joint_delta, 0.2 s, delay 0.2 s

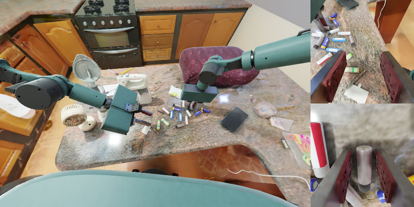R joints 21 88 136 76 114 -51 -117, 551 -174 16, 1 0 -100, -3 -100 0, 22. L joints -53 63 37 -135 -146 1 37, 380 47 159, -1 -82 -57, -100 1 0, 34. Base. Head 5 57. Camera 211 7 523, 55 4 -83, 9 -100 1

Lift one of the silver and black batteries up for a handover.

R503500501501500495500483 L500500500500500500500499 B500500500
